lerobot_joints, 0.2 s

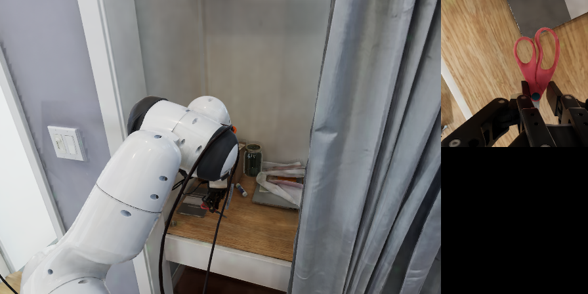R joints -12 39 29 -106 -19 142 123, 621 194 77, 0 11 -99, 100 -9 -1, 26. Camera -72 -339 771, 74 52 -43, 57 -82 -2
{"j1.pos": -12.0, "j2.pos": 39.3, "j3.pos": 29.4, "j4.pos": -105.9, "j5.pos": -19.4, "j6.pos": 141.6, "j7.pos": 122.8, "grip.pos": 29}

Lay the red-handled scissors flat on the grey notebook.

{"j1.pos": -8.5, "j2.pos": 47.5, "j3.pos": 30.4, "j4.pos": -93.9, "j5.pos": -20.1, "j6.pos": 137.0, "j7.pos": 116.5, "grip.pos": 0}
